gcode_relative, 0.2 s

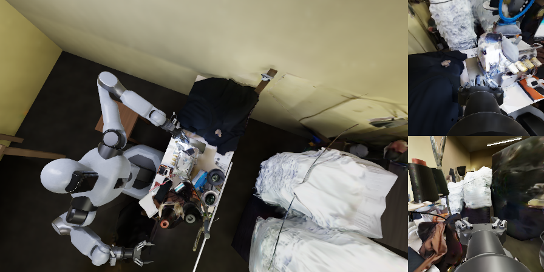R 413 -331 242, 92 26 -29, 26 -97 -2, 90. L 323 386 109, 65 -18 -74, -27 -96 0, 32. Camera 532 215 1549, -7 17 -98, 94 35 0

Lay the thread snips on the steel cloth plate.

T2 G91 G1 X-0.3 Y0.5 Z2.0 A0.1 B-0.1 C0.1 S31.8
